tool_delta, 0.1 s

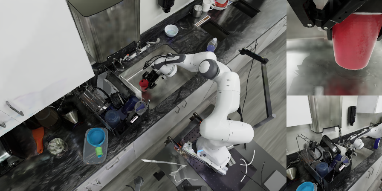R 3 1419 812, -64 68 -35, -48 0 88, 72. Camera 1491, 0 89 46, 100 0 0

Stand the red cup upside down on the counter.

R488489473502470501460
